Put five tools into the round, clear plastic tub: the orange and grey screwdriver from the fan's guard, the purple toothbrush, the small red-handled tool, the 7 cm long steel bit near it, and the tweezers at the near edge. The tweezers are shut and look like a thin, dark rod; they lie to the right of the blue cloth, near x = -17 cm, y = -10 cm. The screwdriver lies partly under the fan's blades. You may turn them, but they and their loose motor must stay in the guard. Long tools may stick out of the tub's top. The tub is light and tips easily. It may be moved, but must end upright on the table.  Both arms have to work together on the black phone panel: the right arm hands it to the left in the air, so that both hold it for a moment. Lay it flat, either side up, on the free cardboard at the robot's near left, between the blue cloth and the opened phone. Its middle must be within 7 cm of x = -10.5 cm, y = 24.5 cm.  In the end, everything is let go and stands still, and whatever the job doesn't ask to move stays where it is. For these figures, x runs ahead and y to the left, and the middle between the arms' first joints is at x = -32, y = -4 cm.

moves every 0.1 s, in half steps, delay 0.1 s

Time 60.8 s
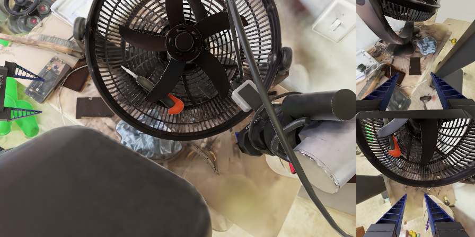C578 R531653283471590532574500567049e586589210 L408681306585553502502500400089e357583274

R380516549528476528500e496574530
R380524549527478531500
R395526542522480526500
R410528536516482523500
R440520528510488517500
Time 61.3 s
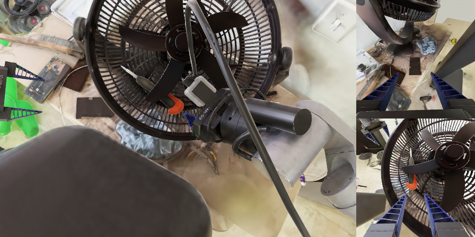C578 R503657295444571542559498581049e585603216 L408681306585553502502500400089e357583274

R462514518505494513500
R483506507503498505500
R496504500
hold
hold
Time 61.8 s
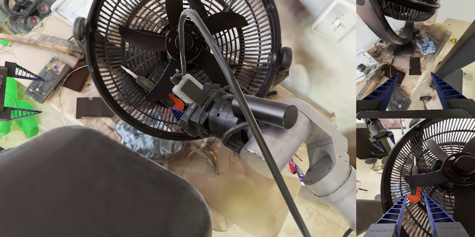C578 R498659298439567543557499582049e582610219 L408681306585553502502500400089e357583274

R490512503
R480522509500502500500
R472532516
R470540520
R472536516
R479528512
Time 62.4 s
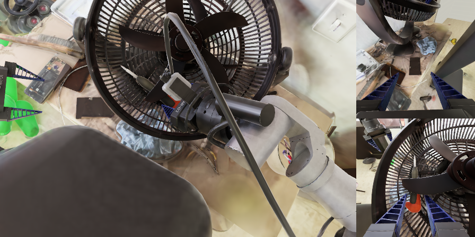C578 R491666302439567543557499582049e579614224 L408681306585553502502500400089e357583274

R489518509
R494512506
R497506502498502501460
R498502501498502501460
R500500500500500500464
